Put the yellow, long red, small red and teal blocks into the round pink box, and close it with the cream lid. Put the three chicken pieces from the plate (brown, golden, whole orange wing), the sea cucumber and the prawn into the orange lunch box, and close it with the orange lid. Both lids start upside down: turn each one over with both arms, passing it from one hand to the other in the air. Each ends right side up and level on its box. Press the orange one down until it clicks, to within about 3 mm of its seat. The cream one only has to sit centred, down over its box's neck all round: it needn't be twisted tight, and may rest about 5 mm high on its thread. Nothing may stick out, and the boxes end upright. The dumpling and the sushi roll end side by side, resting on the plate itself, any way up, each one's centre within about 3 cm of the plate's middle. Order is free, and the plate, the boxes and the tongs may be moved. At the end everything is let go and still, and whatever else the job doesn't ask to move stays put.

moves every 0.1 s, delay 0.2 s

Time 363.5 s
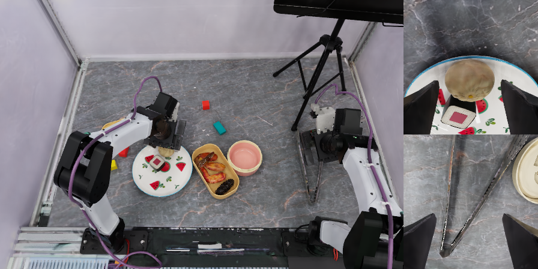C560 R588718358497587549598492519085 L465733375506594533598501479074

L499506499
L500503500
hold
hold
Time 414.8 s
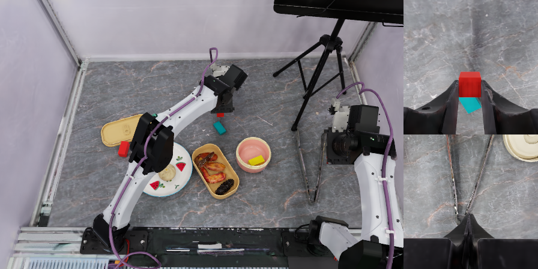C560 R590703348502589546600499497000 L514725407499583556600499504024

L527466464504500495490
L526464466505500495490
L525463466505500495490
L524462466505500495490
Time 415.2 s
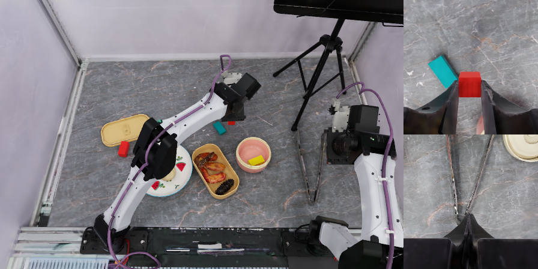C560 R590703348502589546600499497000 L523724397503583555600496501024

L522461468505499495490
L523460468505499494490
L524458471506499493490
L523456475507499493490
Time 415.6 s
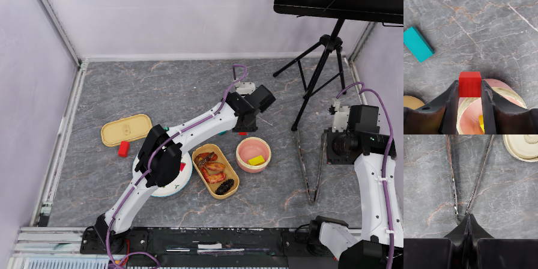C560 R590703348502589546600499497000 L531722386506584554600495498024

L518458482507498493490
L513467487506498494490
L508476492506498495490
L505482495505498496490
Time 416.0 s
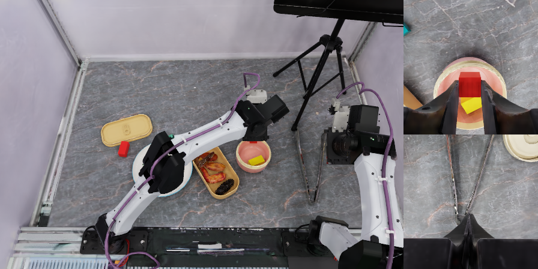C560 R590703348502589546600499497000 L539719377510583554599491495024

L505484495505498496490
L506485496505498496490
L507485496506499495490
L507485497506499495490
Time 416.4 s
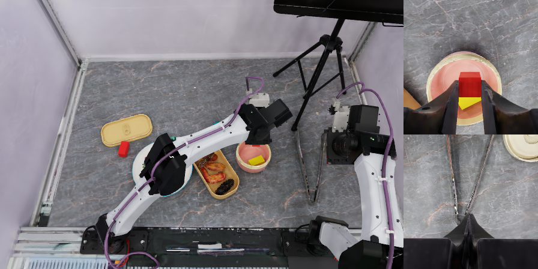C560 R590703348502589546600499497000 L541720374510583554599491495024

L506486497506499495490
L507480498506498494490
L507476501507498494490
L505473502507498494490
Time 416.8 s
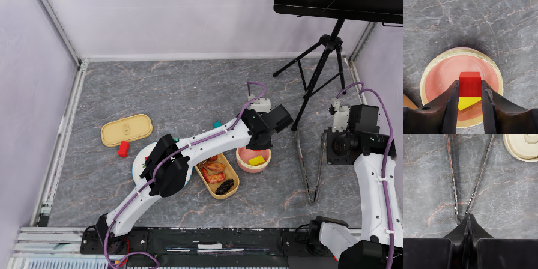C560 R590703348502589546600499497000 L542723372510584554599491495024

L504473503506498495490
L502473503506498495490
L502473503506498495490
L502473503506498495490
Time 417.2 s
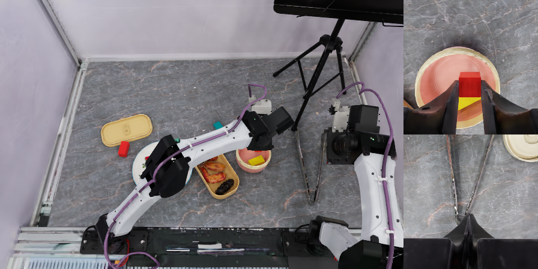C560 R590703348502589546600499497000 L543724372511583554599490495024

L502475502505499496490
L502480501504499497490
L501489501503500498490
L500498501
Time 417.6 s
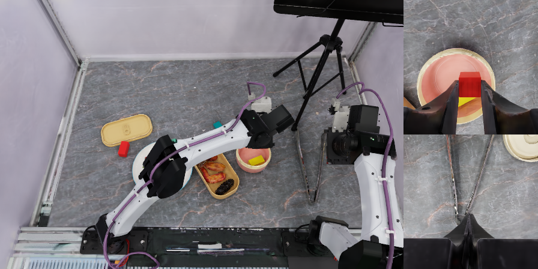C560 R590703348502589546600499497000 L543719372513581557599487496024

L500503501
L499505500
L499504500
L499504500
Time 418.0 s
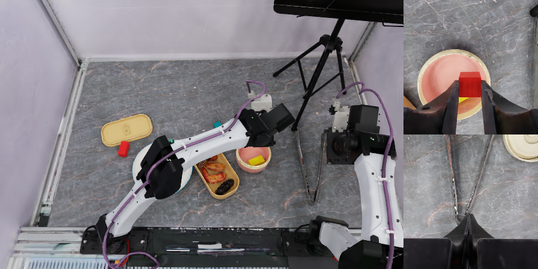C560 R590703348502589546600499497000 L543716373514579559599486496024

L499503500
L499503500
L500503500
L500502500
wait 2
L500510500
L500518500
L500527500
L501528501
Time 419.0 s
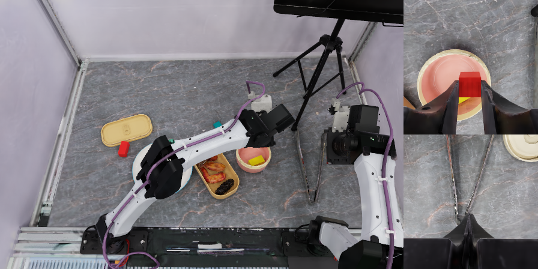C560 R590703348502589546600499497000 L543718372514580559599486496024

L503519502
L505515503
L505513503
L504514502
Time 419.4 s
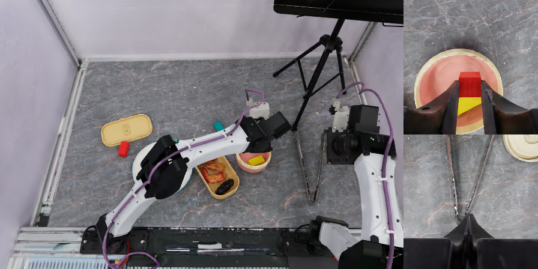C560 R590703348502589546600499497000 L542725372513580558599488496024

L502514502
L501514501
L501514501
L501515501
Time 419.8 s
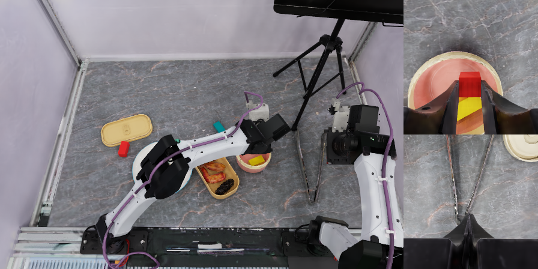C560 R590703348502589546600499497000 L543728372514579559599486496024

L500517501
L500516500
L500514500
L500511501
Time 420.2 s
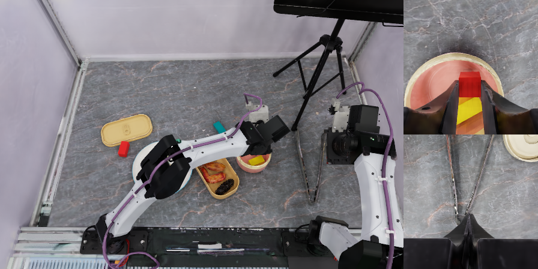C560 R590703348502589546600499497000 L543730372515579559599485495024

L499511500
L499512500
L499512500
L499511500
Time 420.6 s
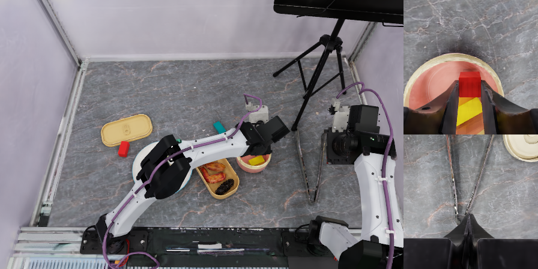C560 R590703348502589546600499497000 L544730373515579560599484495024

L498511500498500502490
L498511499498500502490
L499507499
L500502498
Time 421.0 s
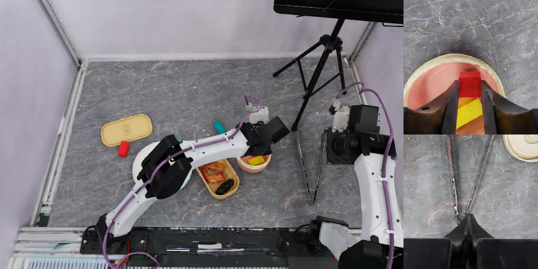C560 R590703348502589546600499497000 L544732373515579559599485495025

L500498499
L500498499
L500498499
L501498499
L501498499
L500498499
L500498499
L500498500
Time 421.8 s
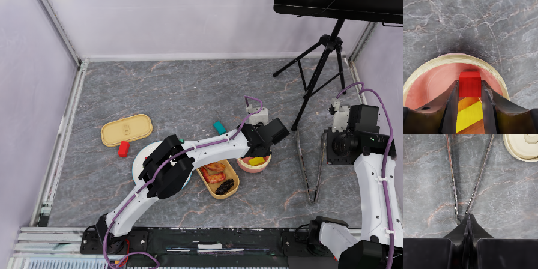C560 R590703348502589546600499497000 L544733372514580559599486495025

L500498500
L500497500500499500514
L500497500500499500508
L500497500500499500507
L501497502
L503497502
